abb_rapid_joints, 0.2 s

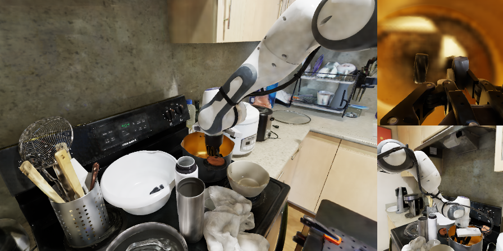R joints -10 31 -1 -113 1 142 -72, 589 -115 30, -1 -2 -100, -86 51 0, 15. Camera 205 443 542, 62 -66 -42, -73 -68 -2
MoveAbsJ [-9.9,31.5,-1.2,-113.5,0.6,141.7,-72.2], vmax, fine, tool0;
g_MoveTo 15.2;

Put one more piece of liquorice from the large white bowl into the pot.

MoveAbsJ [-10.8,33.1,-0.3,-111.1,1.5,141.1,-74.0], vmax, fine, tool0;
g_MoveTo 0.1;
